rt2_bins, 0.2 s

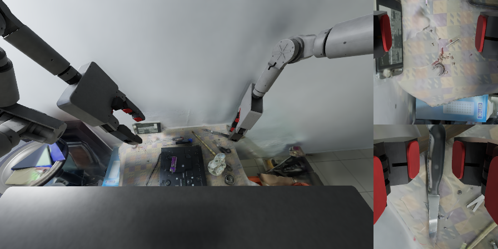R 529 -268 33, 1 4 -100, -94 33 0, 48. L 476 213 162, 8 -31 -95, -100 -3 -8, 106. Base. Head 0 52. Camera 139 -1 638, 61 -1 -79, -1 -100 1

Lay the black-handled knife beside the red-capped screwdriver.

0 128 128 125 128 128 128 134 128 128 128 128 128 128 0 128 128 128 128 128
